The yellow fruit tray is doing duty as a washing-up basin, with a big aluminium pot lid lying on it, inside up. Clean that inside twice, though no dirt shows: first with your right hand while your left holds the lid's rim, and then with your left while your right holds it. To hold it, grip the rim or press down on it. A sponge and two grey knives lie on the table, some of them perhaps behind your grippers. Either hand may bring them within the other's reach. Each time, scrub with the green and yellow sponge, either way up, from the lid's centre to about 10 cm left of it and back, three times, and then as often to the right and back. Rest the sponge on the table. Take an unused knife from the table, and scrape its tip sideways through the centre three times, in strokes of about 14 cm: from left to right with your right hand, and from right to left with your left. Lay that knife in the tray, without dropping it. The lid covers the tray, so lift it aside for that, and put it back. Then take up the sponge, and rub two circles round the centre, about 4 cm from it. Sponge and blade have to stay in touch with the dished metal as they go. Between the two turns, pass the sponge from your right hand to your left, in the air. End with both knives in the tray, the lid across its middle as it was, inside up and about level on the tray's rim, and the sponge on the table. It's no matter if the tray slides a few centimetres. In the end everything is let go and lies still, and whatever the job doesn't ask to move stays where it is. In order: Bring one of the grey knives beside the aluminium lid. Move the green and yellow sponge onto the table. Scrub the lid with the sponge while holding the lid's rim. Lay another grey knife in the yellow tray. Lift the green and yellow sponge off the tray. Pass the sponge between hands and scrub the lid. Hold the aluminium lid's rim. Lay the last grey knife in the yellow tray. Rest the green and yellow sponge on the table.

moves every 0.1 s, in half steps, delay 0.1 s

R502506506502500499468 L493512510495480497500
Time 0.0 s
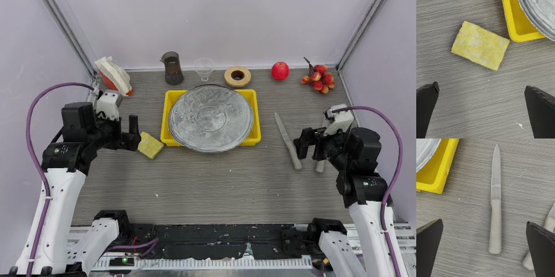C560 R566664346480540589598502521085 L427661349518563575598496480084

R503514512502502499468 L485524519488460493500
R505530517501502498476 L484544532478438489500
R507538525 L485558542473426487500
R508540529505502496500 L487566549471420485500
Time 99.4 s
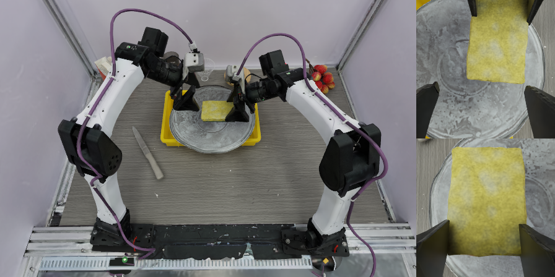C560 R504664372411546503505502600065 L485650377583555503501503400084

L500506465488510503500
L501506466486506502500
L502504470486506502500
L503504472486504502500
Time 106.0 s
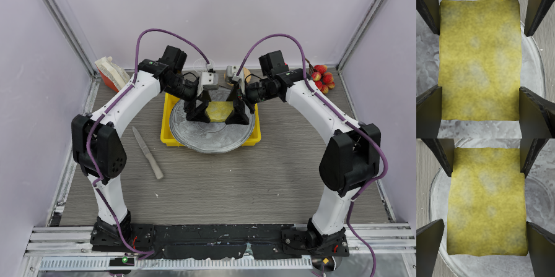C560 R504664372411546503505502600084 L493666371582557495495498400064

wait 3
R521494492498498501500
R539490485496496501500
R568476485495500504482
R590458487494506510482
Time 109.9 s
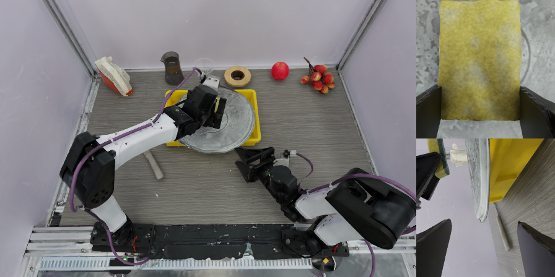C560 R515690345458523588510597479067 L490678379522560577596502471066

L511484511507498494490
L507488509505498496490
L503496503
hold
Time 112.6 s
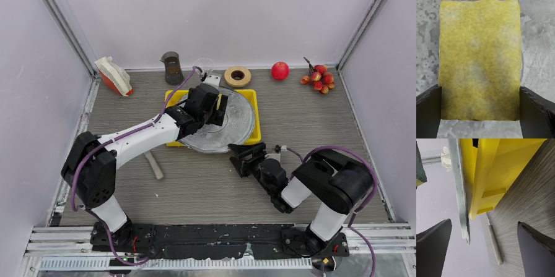C560 R509698353458525587513597478067 L492676381522557579596501473066

R489462536516502506500
R494462529516502506500
R496464524514502506460
R496466524514502504460
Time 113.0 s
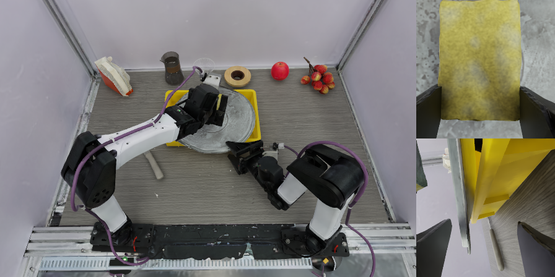C560 R509697355458524588512597480056 L492676381522557579596501473066

R496468524512502505460
R499478519509500502471
R500484516506500500476
R502496508503500497491
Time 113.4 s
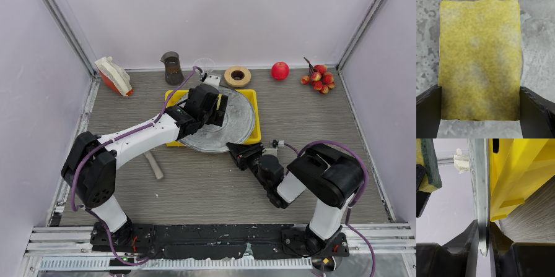C560 R508692357458516589508599486009 L492676380522557579596501473066

R502508499499500496493
R502508499499500496493
R502508499497500497493
R500508500 L505516505501502498490
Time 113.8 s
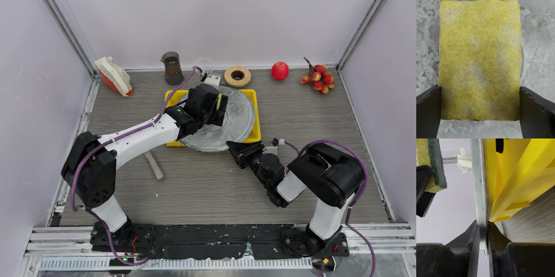C560 R508692358458516589509599486009 L492676380522557579596501472066

R500508500 L509534510503502497490
R502508499 L508558512505502495490
R502508499 L511570516505502495490
R502508499 L509572516507502494490
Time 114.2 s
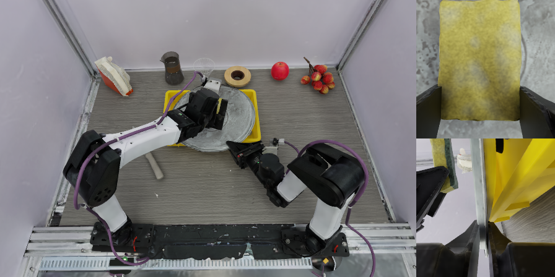C560 R508692358458516589509599486009 L492685379522559577596501471066

R502508499 L507566519507502494490
R502508499 L505552517507502494490
R502506499 L502544514505500496490
L490556494493502506490
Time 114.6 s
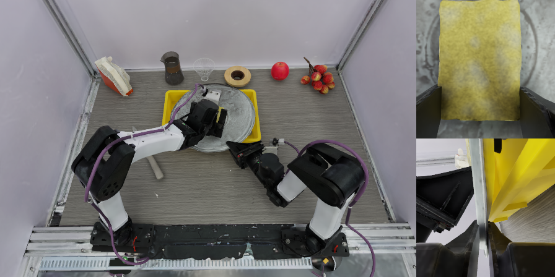C560 R508692358458517589510598486009 L492693381524558578596500471066

L479576477483502515490
L469590465477504521490
L462604454472504525490
L460602455472504525490
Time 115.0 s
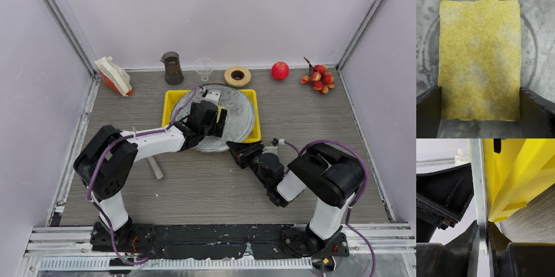C560 R508693358458518589509598485009 L492694381524556579596499471066

L462600454472504525490
L462600454470504525490
L460600455470504525490
L462600454470504525490
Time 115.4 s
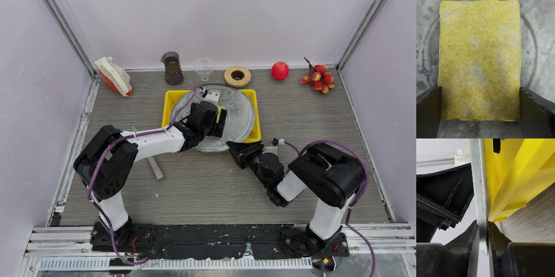C560 R508693358458518589509598484009 L492694381525556579596499471066

L462600454470504525490
L462600454470504525490
L462600454470504525490
R507502502501506498492 L441560475482494526490
R517504508501510498492 L422520497493486527490
R517504508501510498492 L388522492492488540490
R517504508501510498492 L353524487490492553490
R517504508501510498492 L336520484489492557490
R519504507501510498492 L341512482488494553490
R519504509501510498492 L372510482490496544490
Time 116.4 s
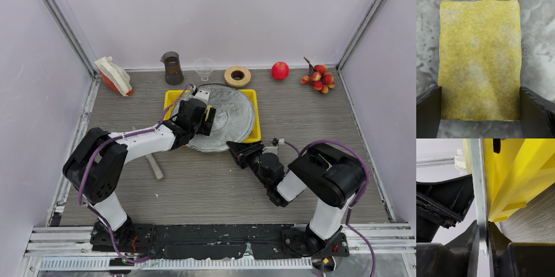C560 R508693358458518589510598485009 L476693383513558580596513475066

R519506507499510498492 L398508483489496536490
R502502499500502500492 L479510485493502510490
R487498489501492502492 L551512488496506487490
R487498489501492502493 L592518487495506474490
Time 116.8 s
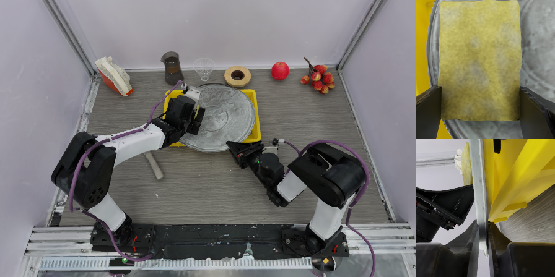C560 R508693358458518589510598485009 L469692383509559580595519475066

R487498489501492502492 L617522488495504466490
R489498491501494502493 L630522489494504464490
R489498491501494502493 L627520487494502464490
R489498491501494502493 L606516487494504472490
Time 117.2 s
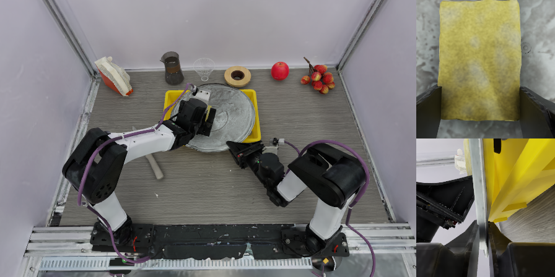C560 R508692358458518589510598485009 L484694382518557580596507474066

R489498491501494502493 L587514486494504479490
R504502501500502500493 L503526482489500505490
R520506511499512498493 L431538482487494529490
R520506511499512498493 L393534482486496539490
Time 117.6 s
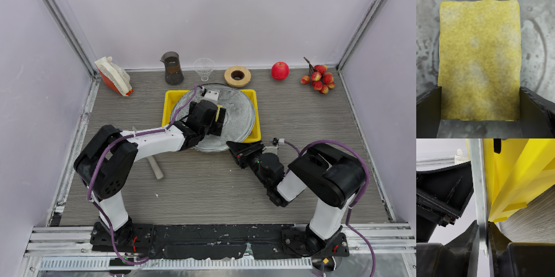C560 R508692358458518589510598485009 L491694382521556580597502474066

R517506508498510499493 L368528481486498546490
R517506508498510499493 L347522481487498549490
R519506507498510499493 L350514482487498549490
R519506507498512499493 L378510480489498541490
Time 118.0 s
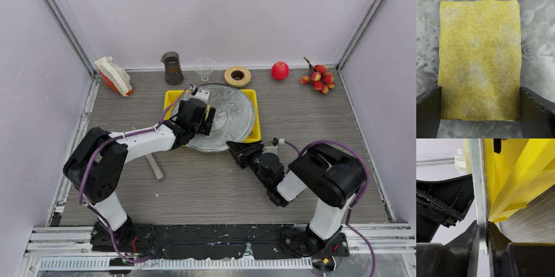C560 R508692358458518589510598485009 L475693383512558581596514476066

R519508507498512499493 L403510479489498534490
R504504499498502501493 L483512484492504508490
R487500489499492502493 L553512487494508485490
R487500489499492502493 L594518486495508474490
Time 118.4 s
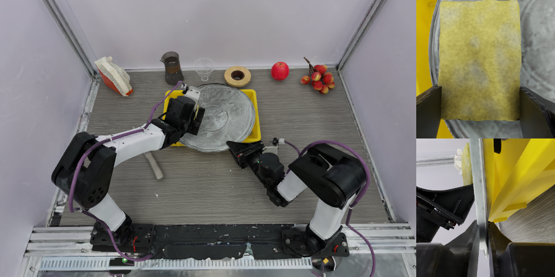C560 R508692358458518589511598486009 L468692383508559580595519476066

R487500491499492502493 L621520487495506466490
R492500492499494502493 L635522485494506464490
R490500493499494502493 L631520486494504464490
R490500493499494502493 L606516487494504471490
